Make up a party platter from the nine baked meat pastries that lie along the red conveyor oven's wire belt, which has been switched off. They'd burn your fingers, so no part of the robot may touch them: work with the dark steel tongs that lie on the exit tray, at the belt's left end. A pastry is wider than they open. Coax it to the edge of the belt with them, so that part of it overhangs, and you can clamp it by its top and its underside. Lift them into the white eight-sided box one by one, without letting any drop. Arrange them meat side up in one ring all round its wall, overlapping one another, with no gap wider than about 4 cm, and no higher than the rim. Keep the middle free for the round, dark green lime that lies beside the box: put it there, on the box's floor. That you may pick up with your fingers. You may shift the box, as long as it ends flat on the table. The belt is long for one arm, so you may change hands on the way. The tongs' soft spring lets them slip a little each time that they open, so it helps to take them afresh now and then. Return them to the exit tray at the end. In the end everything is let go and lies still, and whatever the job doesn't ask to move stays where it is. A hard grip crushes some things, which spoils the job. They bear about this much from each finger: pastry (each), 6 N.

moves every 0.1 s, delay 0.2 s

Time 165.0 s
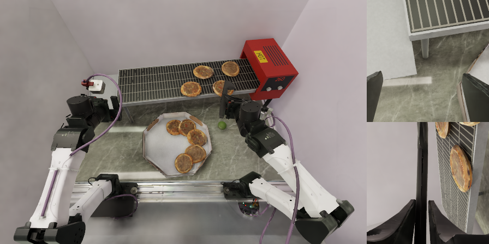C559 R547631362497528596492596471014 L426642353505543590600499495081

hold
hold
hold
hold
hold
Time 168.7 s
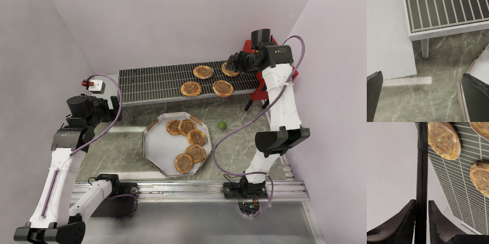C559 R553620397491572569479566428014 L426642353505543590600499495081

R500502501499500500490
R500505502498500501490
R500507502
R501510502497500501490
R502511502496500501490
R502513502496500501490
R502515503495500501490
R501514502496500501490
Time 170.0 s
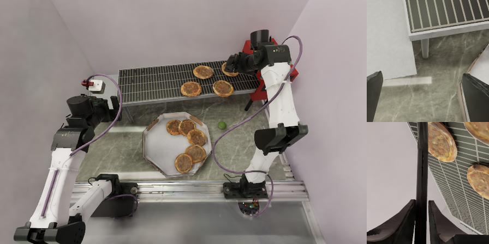C559 R553624398488575565478562425014 L426642353505543590600499495081

R501519501494500501490
R502519501494500501490
R502519501494500501490
R502520501494500500490
R501521501494500500490
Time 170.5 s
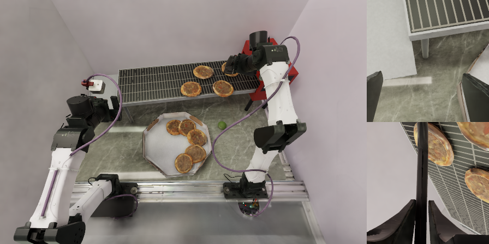C559 R554627400488577563477560423014 L426642353505543590600499495081

R501522500493500500490
R502522500493500501490
R502521501493500501490
R502521500493500501490
R502521500494500501490
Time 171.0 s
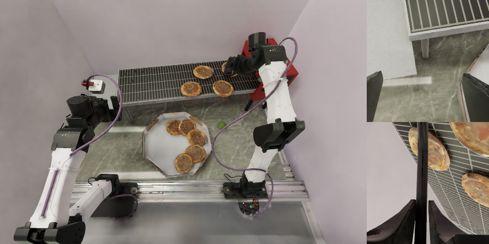C559 R554630401487579560477557421014 L426642353505543590600499495081

R501520499494500501490
R502520499494500501490
R500500500500500500490
hold
hold
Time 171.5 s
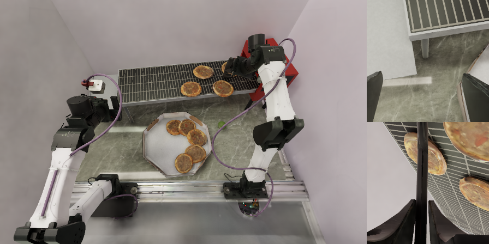C559 R554632401486580559476555420014 L426642353505543590600499495081

hold
R500506497498500499490
R500511495496500499490
R500516493494500499490
R500521490492500498490
R499521485492500498490
R498521480491500498490
R498520475491501498490
R496520471489501498490
R495517467489501498490
R494515466490500498490
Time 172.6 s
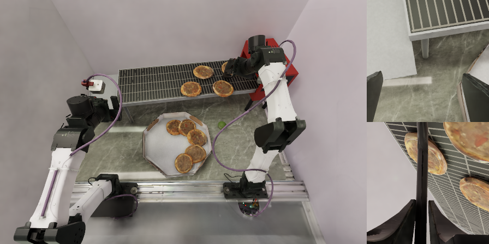C559 R554632400487579560476556421014 L426642353505543590600499495081

R494514467491500498490
R495513469491500498490
R496513473491500498490
R497513476492500498490
R498513478492500498490
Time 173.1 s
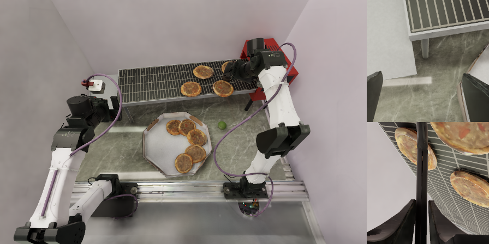C559 R552632395487580559475555420014 L426642353505543590600499495081

R499513479492500498490
R499507482494500498490
R499502483496499499490
R500494487499499498490
R501486492503499497490
R501474492508499495490
R501464495514500494490
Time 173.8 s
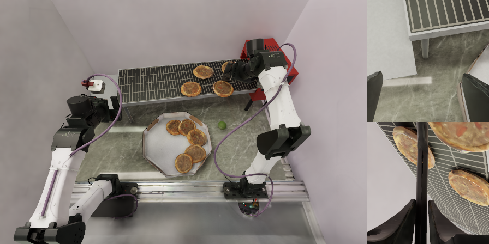C559 R552632394487580559475554420014 L426642353505543590600499495081

R500452487519498494490
R499440480525496495490
R501436470528492499490
R502442464528489503490
R500454465526485505490
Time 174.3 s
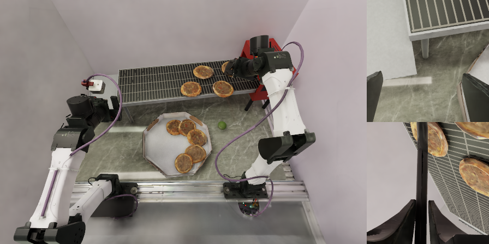C559 R552619389488569571477568430014 L426642353505543590600499495081

R499462469525483506490
R495472472525481505490
R491478472526479504490
R488486470526477503490
R487490470528476502490
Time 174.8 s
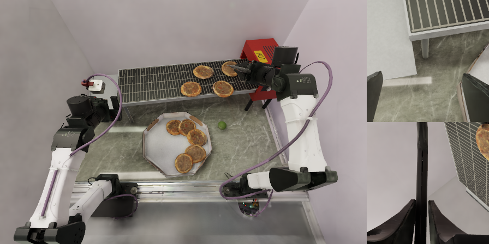C559 R554609376472549582479581445014 L426642353505543590600499495081

R486500470528474500504
R486510470528473498500
R487505478523479497500
R487509480522480496506
R488512479521481495500
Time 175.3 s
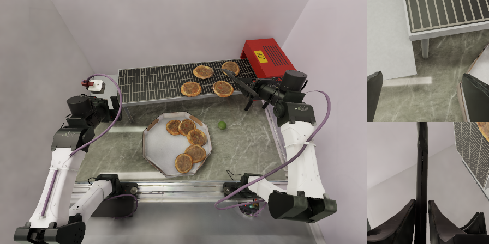C559 R553615365450529581486590459014 L426642353505543590600499495081

R491523477520481495500
R492530475518482494508
R491530475518482492500
R491532474518482491500
R492520480516486493500
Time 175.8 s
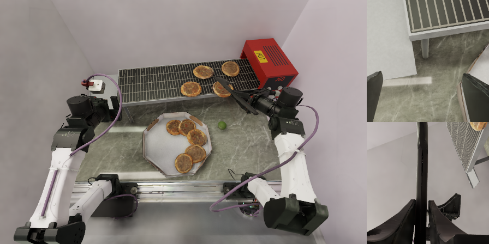C559 R551628358437521575494595469014 L426642353505543590600499495081

R493524482515488492514
R493528482514489491507
R494532483513491491500
R495535487510493493507
R496532491509495495510
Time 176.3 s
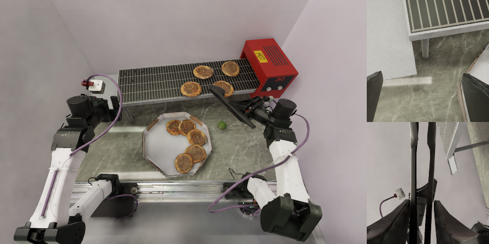C559 R549638353430518569502597477022 L426642353505543590600499495081

R498527494508496496508
R500523496508498497507
R502517498508498497507
R504516499507499497505
R504514499506499498500
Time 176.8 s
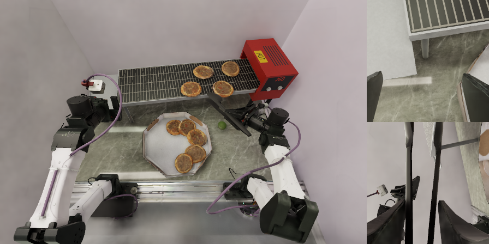C559 R549648352430518569505598480039 L426642353505543590600499495081

R502512498505499498500
R502511498505499498500
R503510498504499498500
R505511499504500498500
R505513499503500498500
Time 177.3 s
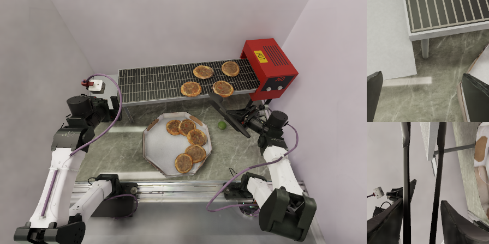C559 R551650353431517571505598482039 L426642353505543590600499495081

R503512498503500498500
R501510497503499498500
R499508496503498498500
R499507496503498498500
R499507496503498498500
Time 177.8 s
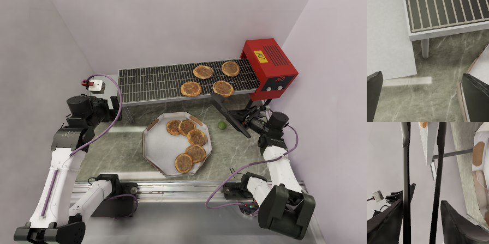C559 R553652354433517572505598482039 L426642353505543590600499495081

R499507496503498498500
R499506496
R499503498
hold
hold
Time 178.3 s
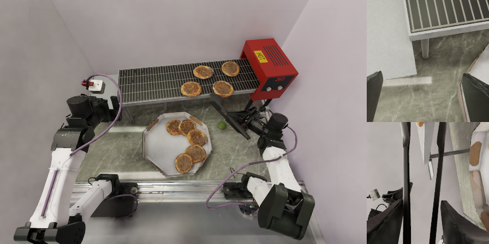C559 R552654353432516571507598484039 L426642353505543590600499495081

hold
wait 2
R506503502499502501500
R511504505499504501500
R520503509499506501500
R525501512499508501500
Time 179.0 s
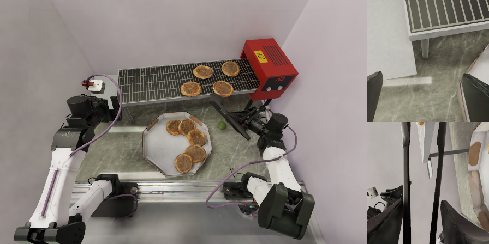C559 R555654354433516573507599485039 L426642353505543590600499495081

R526498513500508500500
R525495513501507500500
R518492510502505499500
R513489509503503499500
R507486506504501498500
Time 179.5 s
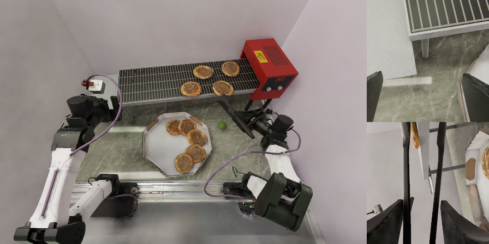C559 R563658357440518578503598480039 L426642353505543590600499495081

R504485506505500498500
R502484505504500498494
R502483504504500498494
R501483504504500498488
R501483503503500498491
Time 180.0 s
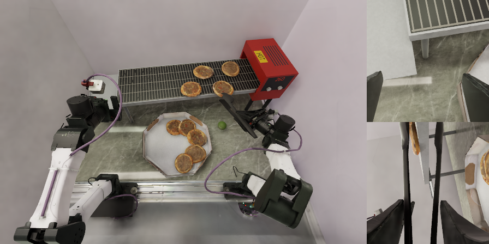C559 R565657358441517579503598481034 L426642353505543590600499495081

R501483503503500499488
R501483503503500499493
R501484502502500499489
R501484502502500499492
R501484502501500499494
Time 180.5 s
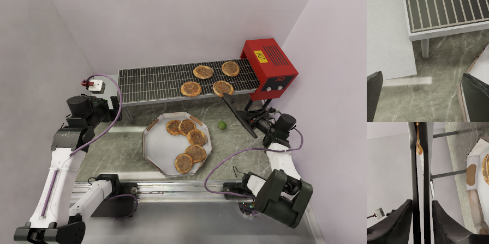C559 R565656359441516579504598482020 L426642353505543590600499495081

R500485501501500500495
R500484501500501500495
R500484501501501500495
R500478501500501500506
R501473501
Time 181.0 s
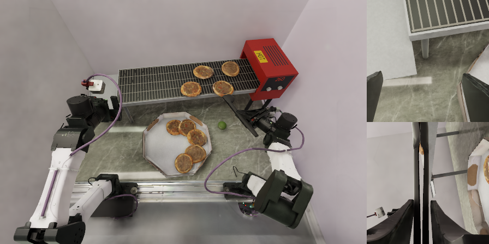C559 R565654359441516579504598483018 L426642353505543590600499495081

R501468501
R500466501
R500473500
R500480500
R500486500
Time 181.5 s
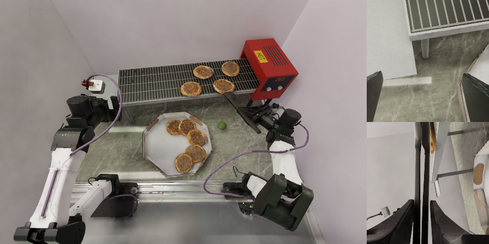C559 R565647359441516579504598483018 L426642353505543590600499495081

R500488500
R500486501
R501486501
R501487501
R500491501
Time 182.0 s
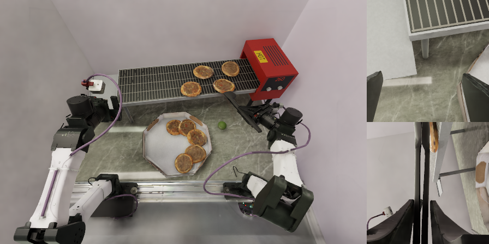C559 R565646359441517579503598482018 L426642353505543590600499495081

R500496500
R501500501
hold
hold
hold
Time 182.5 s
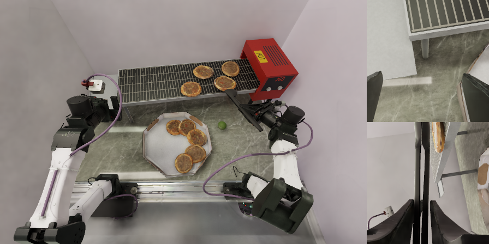C559 R565644359442516580504598483018 L426642353505543590600499495081

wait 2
R492497494503496498500
R485493488505492496500
R475489480508487493500
R465485472511483491500
R459487467512479490500
R459491464512478491500
R461499465509478492500
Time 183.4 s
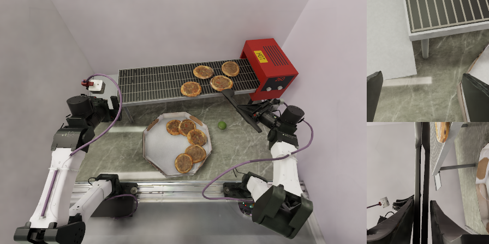C559 R558639354435514575512599492018 L426642353505543590600499495081

R462505465508478492500
R463511465505477493500
R465514464504477494500
R467519465502477495500
R469523465500478496500
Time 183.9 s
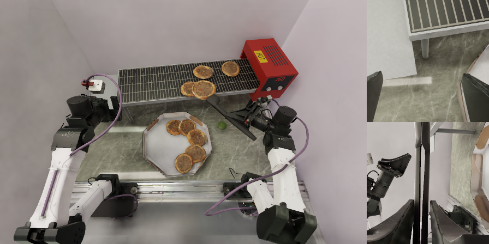C559 R544639343420514558521598504018 L426642353505543590600499495081

R470528465498478497500
R472533465495478498500
R474540465492478498500
R476544465490479498500
R478546465488480498500
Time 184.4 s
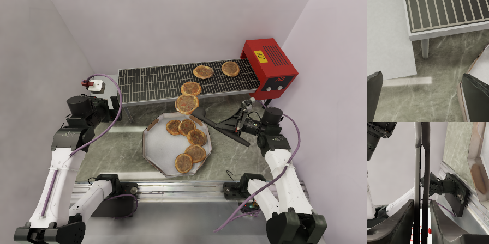C559 R533645332409518537524597510018 L426642353505543590600499495081

R479546464487480499500
R481545463486480499500
R483545462486481498500
R485544461485481498500
R487541461486482498500
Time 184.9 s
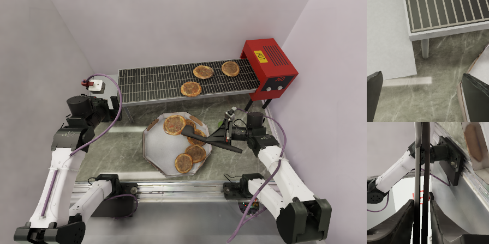C559 R524660322404527512527596501018 L426642353505543590600499495081

R492532468488486499500
R493528471490489497500
R494525474491492496500
R493525475491493495500
R494527478491495493500
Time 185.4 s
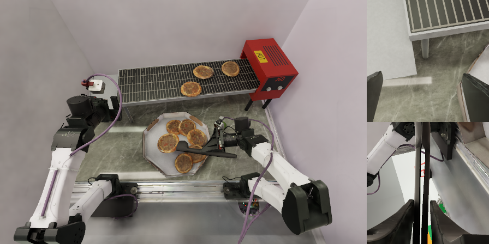C559 R520668315405531497531595496018 L426642353505543590600499495081

R495524483492497492500
R496521486493498492500
R497520487493499492500
R497520487492500493500
R497519487492500493500
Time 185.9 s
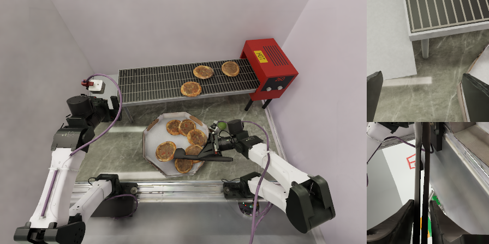C559 R518673311408538493539592494018 L426642353505543590600499495081

R497519487492500493500
R498517488493499494500
R500515490494499496500
R502513491495499497500
R502511491495499498500
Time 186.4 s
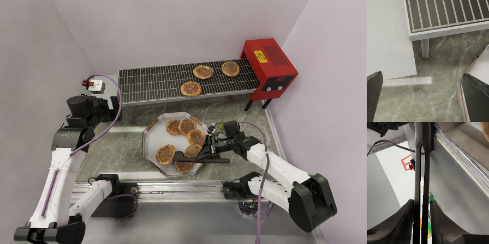C559 R516676309411544492545589491018 L426642353505543590600499495081

R502510490495499499500
R502509490495498499500
R502508491496498500500
R501505493497498500500
R501502494
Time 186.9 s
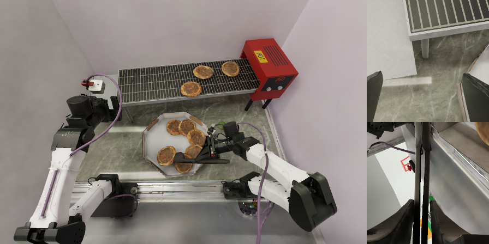C559 R516678308411546492546588489018 L426642353505543590600499495081

R500500496
R500499497
R500499497
R500499498
R500499498
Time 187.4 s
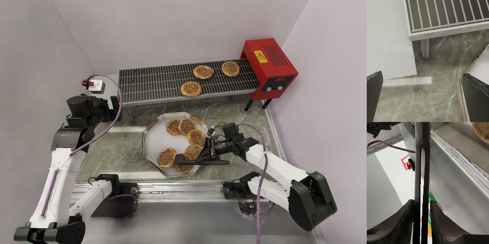C559 R517679307412546490547587488018 L426642353505543590600499495081

hold
hold
hold
hold
hold
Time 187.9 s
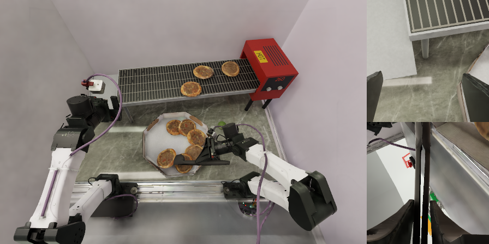C559 R517678307411545489546588487018 L426642353505543590600499495081

R500504499
R500507499
R499510498
R498510500
R497508503503501501514
R497506505503501501512
R501504506503501501509
R505503505502502501500
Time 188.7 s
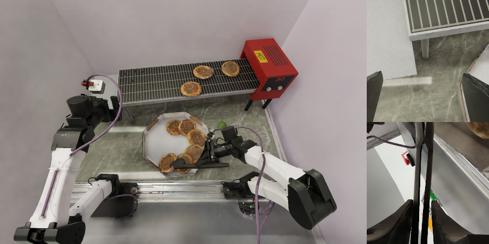C559 R517683305412546487547587487030 L426642353505543590600499495081

R511503503503502501500
R515503501
R519501499
R521500496
R523499493
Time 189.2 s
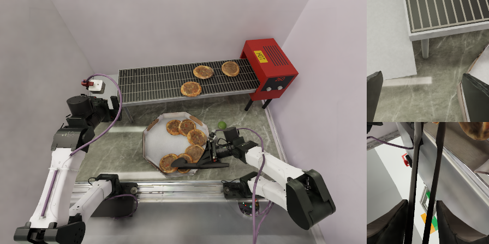C559 R520684305411545489546588487030 L426642353505543590600499495081

R524498492
R524493491501498503500
R525489492502498505500
R520485494504497512492
R515483493506497518492
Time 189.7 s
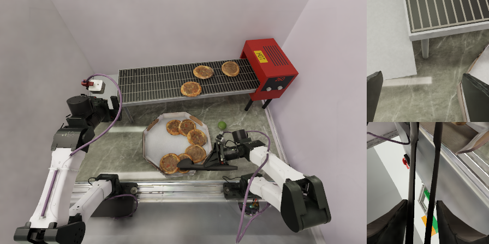C559 R529684304411544491545588486030 L426642353505543590600499495081

R510474503506498517488
R508464516506501514493
R505451535505504504488
R504444546502507497492
R501440547497510491491
